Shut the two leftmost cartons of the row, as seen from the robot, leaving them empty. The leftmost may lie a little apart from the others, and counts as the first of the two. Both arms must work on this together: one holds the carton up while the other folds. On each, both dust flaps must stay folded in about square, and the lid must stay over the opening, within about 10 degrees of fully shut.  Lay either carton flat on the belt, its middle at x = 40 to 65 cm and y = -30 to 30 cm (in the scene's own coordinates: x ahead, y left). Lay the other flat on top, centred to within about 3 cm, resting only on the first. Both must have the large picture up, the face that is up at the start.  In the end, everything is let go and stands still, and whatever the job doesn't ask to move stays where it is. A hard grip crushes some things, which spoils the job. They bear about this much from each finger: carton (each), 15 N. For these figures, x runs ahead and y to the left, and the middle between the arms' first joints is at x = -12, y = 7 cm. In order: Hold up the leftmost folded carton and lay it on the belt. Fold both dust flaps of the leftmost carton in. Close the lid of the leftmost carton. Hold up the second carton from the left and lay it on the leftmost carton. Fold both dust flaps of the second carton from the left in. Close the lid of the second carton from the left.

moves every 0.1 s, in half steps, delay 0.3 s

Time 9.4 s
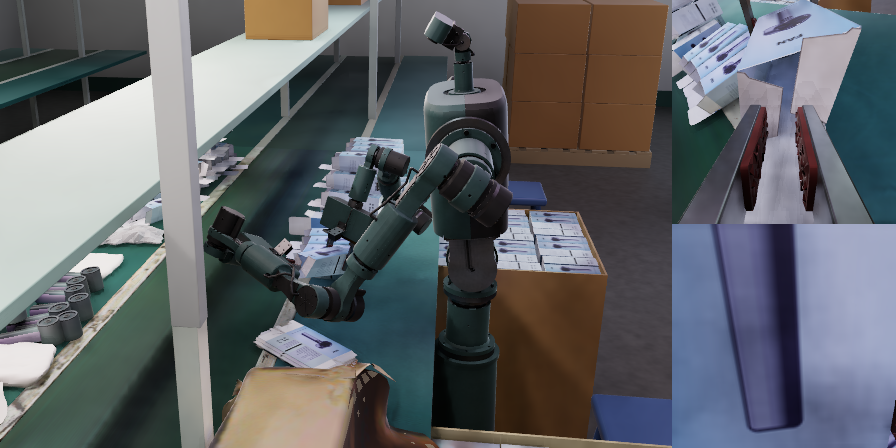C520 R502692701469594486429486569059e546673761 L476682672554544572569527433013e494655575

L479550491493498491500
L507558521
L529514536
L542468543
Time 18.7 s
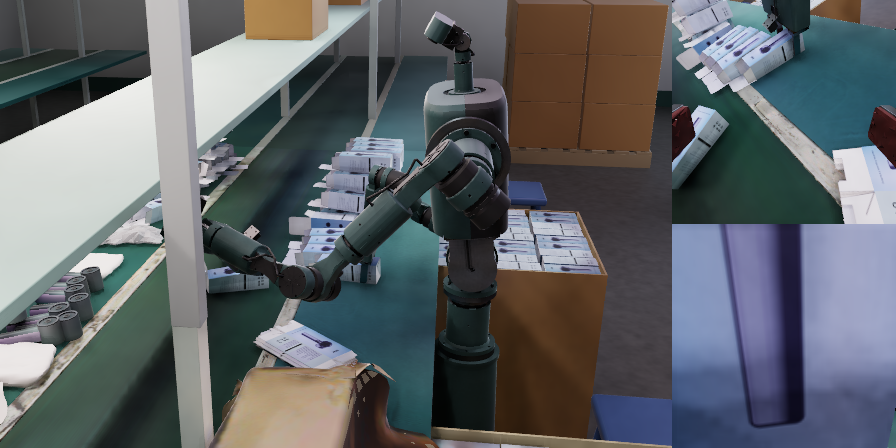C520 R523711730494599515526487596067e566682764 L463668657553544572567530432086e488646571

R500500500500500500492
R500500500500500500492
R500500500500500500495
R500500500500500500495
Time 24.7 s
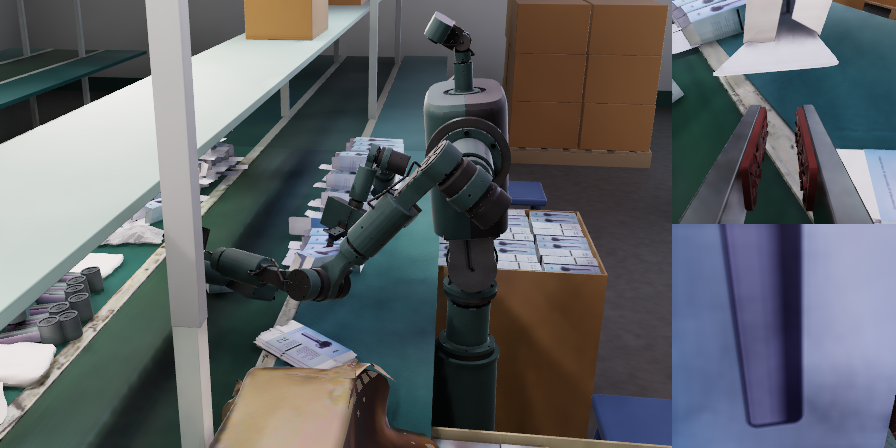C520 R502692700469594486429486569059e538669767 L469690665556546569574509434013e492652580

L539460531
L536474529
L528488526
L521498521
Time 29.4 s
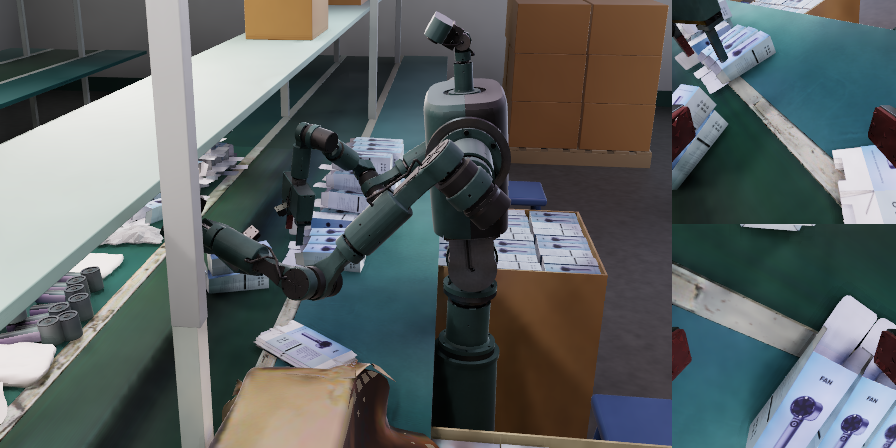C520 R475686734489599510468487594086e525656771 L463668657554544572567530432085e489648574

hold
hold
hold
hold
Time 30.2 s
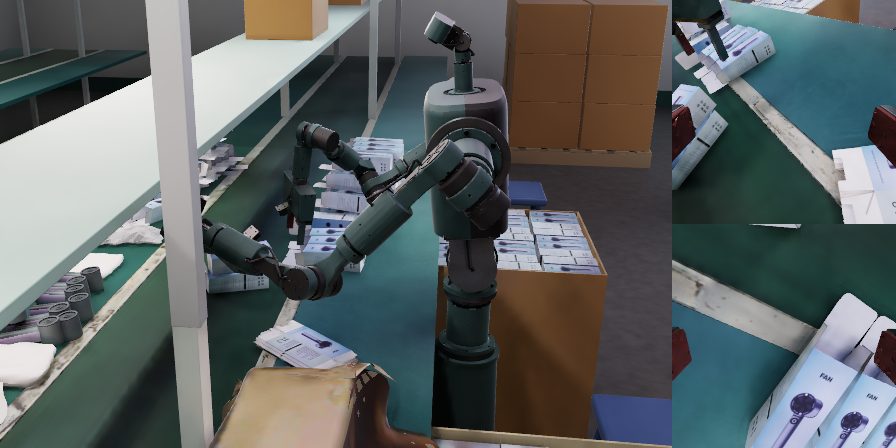C520 R475686734489599510468487594086e525656771 L463668657554544572567530432085e489648574

hold
hold
hold
hold
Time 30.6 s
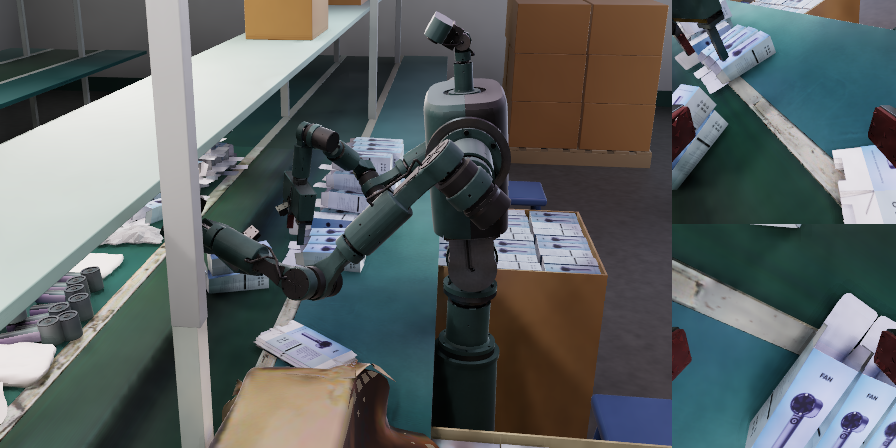C520 R475686734489599510468487594086e525656771 L463668657554544572567530432085e489648574

done
